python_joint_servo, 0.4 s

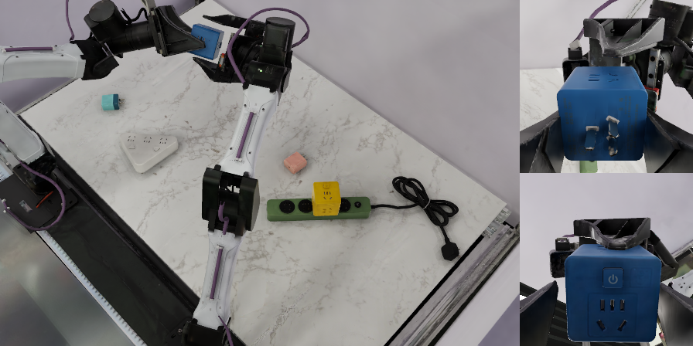R joints 29 132 142 -38 -57 103, 399 107 364, 0 97 -23, -60 -19 -78, 86. L joints -11 78 53 40 30 -45, 393 119 357, 72 -65 22, -63 -49 61, 60. Camera -149 -602 1175, 40 40 -83, 71 -70 0
right.servo_j([0.507, 2.303, 2.485, -0.658, -0.990, 1.799])
right.gripper.move(0.086)
left.servo_j([-0.197, 1.366, 0.929, 0.701, 0.523, -0.792])
left.gripper.move(0.060)

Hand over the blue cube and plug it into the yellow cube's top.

right.servo_j([0.510, 2.306, 2.485, -0.658, -0.987, 1.799])
right.gripper.move(0.082)
left.gripper.move(0.019)
